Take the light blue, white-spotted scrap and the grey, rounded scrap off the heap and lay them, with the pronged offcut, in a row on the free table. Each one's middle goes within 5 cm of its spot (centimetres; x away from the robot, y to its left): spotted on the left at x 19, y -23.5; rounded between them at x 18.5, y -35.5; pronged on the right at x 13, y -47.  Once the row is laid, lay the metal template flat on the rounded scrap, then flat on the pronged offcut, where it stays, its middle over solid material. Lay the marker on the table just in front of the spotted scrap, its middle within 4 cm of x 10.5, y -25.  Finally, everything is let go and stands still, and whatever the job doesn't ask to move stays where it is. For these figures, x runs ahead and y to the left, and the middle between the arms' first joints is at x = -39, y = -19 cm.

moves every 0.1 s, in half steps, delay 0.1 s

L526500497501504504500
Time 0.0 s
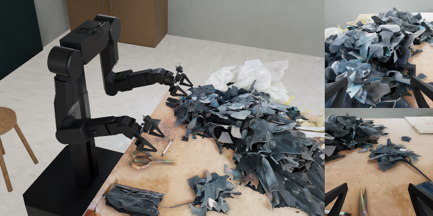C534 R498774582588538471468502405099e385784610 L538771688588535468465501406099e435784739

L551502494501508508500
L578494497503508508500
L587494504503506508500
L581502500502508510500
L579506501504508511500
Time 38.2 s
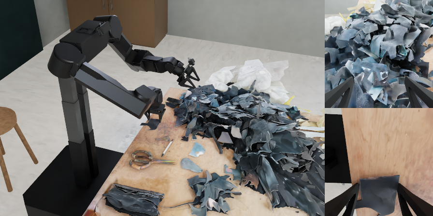C534 R490814678500600500595500468062e477729608 L548768699579554471465501406081e465760772

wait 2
R504472492
R504444488
R509434467
R516436445504500499500
R515456424
R512466423
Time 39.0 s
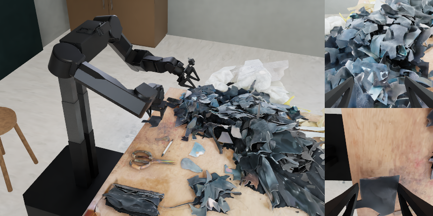C534 R493805669500600500594500466062e477723600 L548768699579554471465501406081e465760772

R512472428500502500500
R514474427
R515480424
R516482422499502498500
R517484424
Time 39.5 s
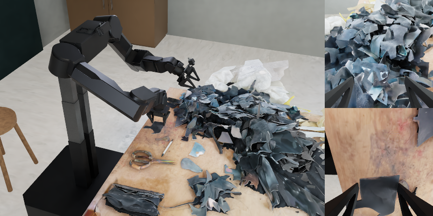C534 R496802654500600499594500465062e473718588 L548768699579554471465501406081e465760772

R515486424500502500500
R516488422
R519490418
R520490416499506498500
R523492411497508499500
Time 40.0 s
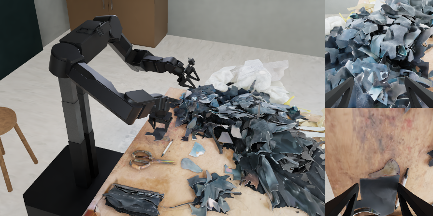C534 R499801639499600501594501466062e469714577 L548768699579554471465501406081e465760772

R520492410496506500500
R523492411495506498500
R523492413497506499500
R523492411e471486462
R524492408497506497500e471488462
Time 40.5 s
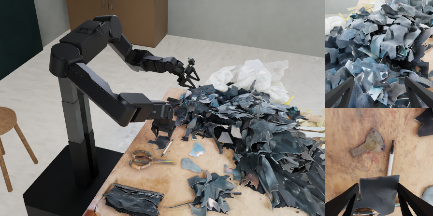C534 R502801622499600501593502464062e464710569 L548768699579554471465501406081e465760772

R525490412499508496500
R521492413497506499500
R526490414497506499500
R528486409497506497500
R525488406495506498500
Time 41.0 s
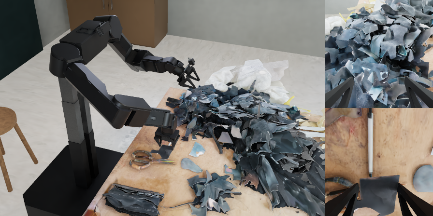C534 R506801605499600502593502463062e459708563 L548768699579554471465501406081e465760772

R521490405495508498500
R521492407497508497500e482494481
R520490410497506499500e483496483
R524490410499510498500
R520498414497508499500
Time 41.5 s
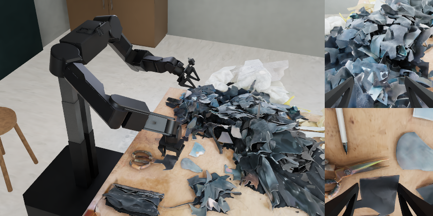C534 R511801585499600501592501461062e457706561 L548768699579554471465501406081e465760772

R517500413497508499500
R515512424497506499500
R515518437497506499500
R509522461
R505526483
